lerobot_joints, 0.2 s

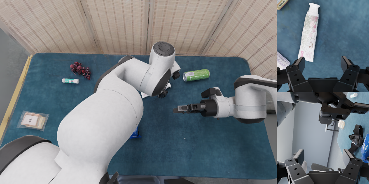R joints -41 23 15 -135 63 84 -121, 411 -185 212, 0 100 1, 15 1 -99, 70. L joints -35 28 1 -104 -2 133 -13, 543 -110 137, 0 -2 -100, -89 -45 1, 66. Camera 228 -5 880, 38 -2 -92, -6 -100 0
{"right_j1.pos": -41.4, "right_j2.pos": 23.0, "right_j3.pos": 14.8, "right_j4.pos": -135.0, "right_j5.pos": 62.6, "right_j6.pos": 84.3, "right_j7.pos": -120.9, "right_grip.pos": 83, "left_j1.pos": -34.7, "left_j2.pos": 28.4, "left_j3.pos": 1.4, "left_j4.pos": -104.3, "left_j5.pos": -2.1, "left_j6.pos": 133.2, "left_j7.pos": -13.5, "left_grip.pos": 78}

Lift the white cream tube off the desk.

{"right_j1.pos": -41.4, "right_j2.pos": 23.0, "right_j3.pos": 14.8, "right_j4.pos": -135.0, "right_j5.pos": 62.6, "right_j6.pos": 84.3, "right_j7.pos": -120.9, "right_grip.pos": 83, "left_j1.pos": -34.0, "left_j2.pos": 34.3, "left_j3.pos": 0.7, "left_j4.pos": -95.9, "left_j5.pos": -0.5, "left_j6.pos": 130.2, "left_j7.pos": -8.0, "left_grip.pos": 78}
